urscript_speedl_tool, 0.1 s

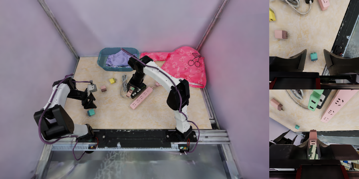R -50 686 369, -35 93 -15, 86 25 -45, 27. L -301 738 315, 69 72 9, 35 -22 -91, 65. Camera 856, -3 87 49, 100 3 0

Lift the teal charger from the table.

speedl(in_tool([0.010, 0.029, 0.032, -0.20, 0.36, 0.31]), a=5) # right
rq_move(219) # right
speedl(in_tool([-0.129, -0.003, -0.029, 0.31, -0.42, -0.02]), a=5) # left
rq_move(61) # left
